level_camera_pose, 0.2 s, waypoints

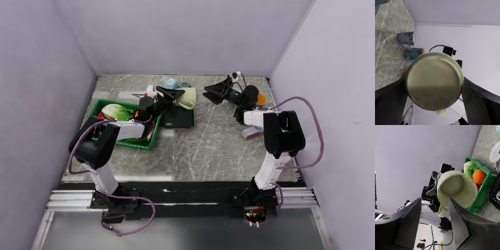R 100 605 547, -87 -13 47, -2 97 22, 50. L -17 650 540, 64 4 77, 2 -100 3, 86. Camera 863, 2 86 51, 100 -2 0
R525651387413487547498597522050 L496662385564504577502400503086

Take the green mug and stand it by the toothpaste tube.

R525651387413487547498597523050 L496661385564503577501400502045
